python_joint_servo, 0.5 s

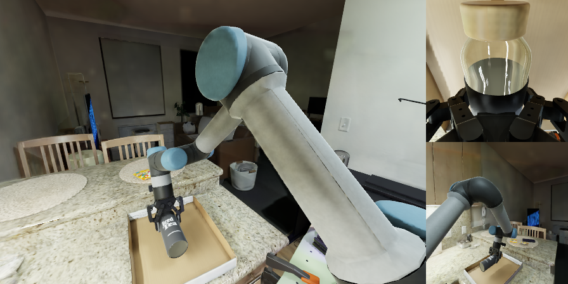R joints -172 -46 91 -114 -84 14, 548 240 -33, -37 5 -93, -13 -99 0, 67. Camera 11 422 466, 77 -56 -29, -59 -81 1
arm.servo_j([-2.998, -0.804, 1.585, -1.984, -1.469, 0.251])
arm.gripper.move(0.067)

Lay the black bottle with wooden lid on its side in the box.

arm.servo_j([-3.006, -0.727, 1.585, -2.057, -1.474, 0.250])
arm.gripper.move(0.027)
